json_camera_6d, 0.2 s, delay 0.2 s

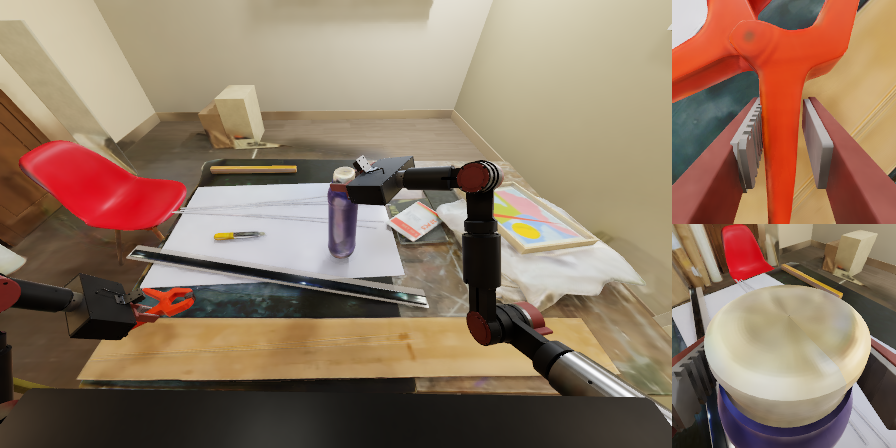R 20 -111 580, -71 -12 70, 63 -57 54, 65. L -473 230 581, 25 48 84, 71 50 -50, 21. Base. Head 0 47. Camera 659, 0 -68 -73
{"right": {"position": [0.020, -0.111, 0.580], "rotation": [-0.331, -0.816, -0.474, 0.625, -0.565, 0.538], "gripper": 0.065}, "left": {"position": [-0.473, 0.230, 0.581], "rotation": [0.657, -0.723, 0.214, 0.710, 0.497, -0.499], "gripper": 0.021}, "base": [0.000, 0.000, 0.000], "head": [0.000, 0.819]}

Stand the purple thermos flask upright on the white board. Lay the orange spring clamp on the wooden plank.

{"right": {"position": [-0.002, -0.115, 0.586], "rotation": [-0.325, -0.822, -0.467, 0.640, -0.555, 0.531], "gripper": 0.025}, "left": {"position": [-0.481, 0.247, 0.567], "rotation": [0.699, -0.692, 0.180, 0.665, 0.537, -0.520], "gripper": 0.000}, "base": [0.000, 0.000, 0.000], "head": [0.000, 0.817]}
